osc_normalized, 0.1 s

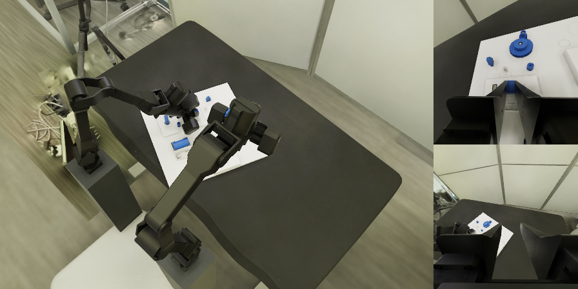R 332 -206 389, 81 21 -55, 22 -97 -5, 33. L 416 114 45, 69 -14 -71, -41 -88 -24, 9. Camera -127 -505 1178, 37 35 -86, 68 -73 0

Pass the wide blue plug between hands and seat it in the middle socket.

[0.000, 0.000, 0.000, 0.000, 0.000, 0.000, 0.21, 0.002, 0.002, -0.010, 0.000, 0.000, 0.000, 1.00]
